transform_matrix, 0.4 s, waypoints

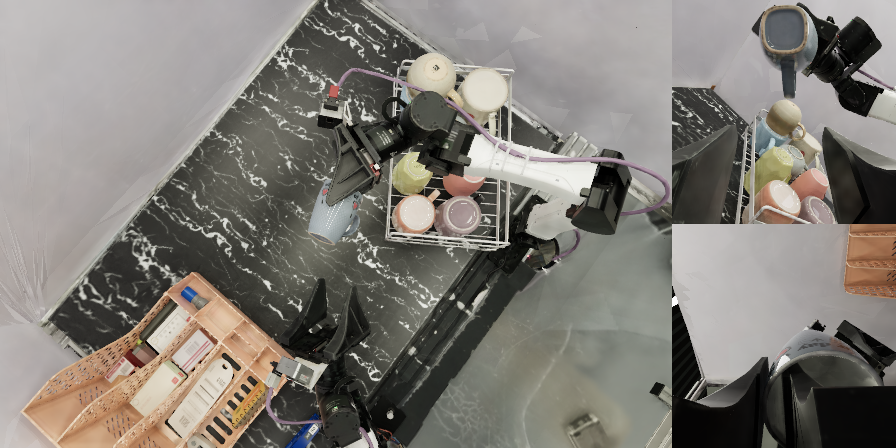R 368 -29 393, 36 93 10, -4 12 -99, 11. L 274 82 317, 65 -64 41, -73 -35 59, 60. Camera 278 68 1057, 9 -10 -99, -78 -62 0
right matrix: 0.934 -0.035 0.356 0.368 -0.349 0.120 0.929 -0.029 -0.075 -0.992 0.100 0.393; gripper: 0.011
left matrix: 0.232 -0.725 0.648 0.274 0.681 -0.354 -0.641 0.082 0.694 0.590 0.412 0.317; gripper: 0.060

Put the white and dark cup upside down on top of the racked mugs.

right matrix: 0.933 0.010 0.361 0.366 -0.358 0.140 0.923 -0.029 -0.041 -0.990 0.134 0.402; gripper: 0.000
left matrix: 0.238 -0.733 0.638 0.277 0.698 -0.327 -0.636 0.068 0.675 0.597 0.434 0.325
